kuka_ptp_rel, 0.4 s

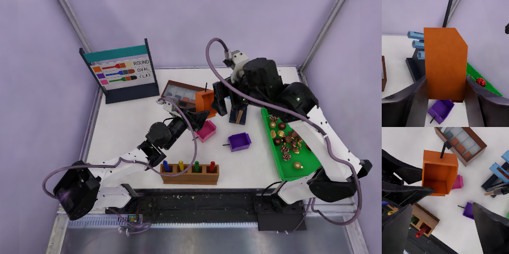R joints 44 82 110 -63 5 10, 266 -66 393, 63 51 -58, 56 -82 -12, 86. L joints -47 71 34 47 -7 -29, 287 6 296, 76 -63 17, -62 -61 50, 45. Camera -157 29 973, 48 2 -88, 0 -100 -3

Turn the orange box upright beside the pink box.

R: PTP_REL {A1 -0.07, A2 0.12, A3 0.36, A4 -0.34, A5 -0.11, A6 -0.08}
R: GRIP(87.3)
L: PTP_REL {A1 -2.44, A2 3.21, A3 1.45, A4 4.57, A5 -2.01, A6 0.30}
L: GRIP(0.0)
